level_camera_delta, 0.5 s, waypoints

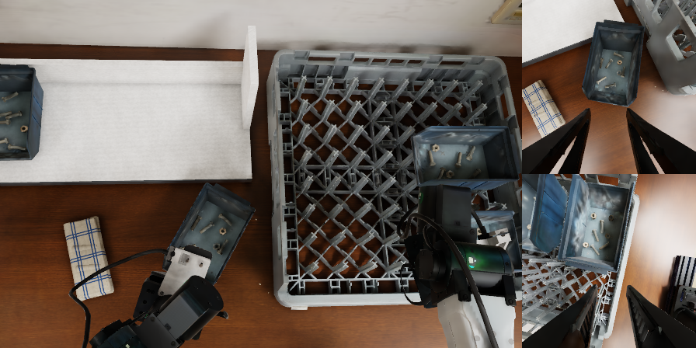R 350 750 114, 39 91 13, 21 4 -98, 40. L -42 831 95, 13 83 54, 95 4 -30, 48. Camera 953, 10 94 33, 99 -10 0

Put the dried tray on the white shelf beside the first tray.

R569484499502519500501 L543494495505521503493
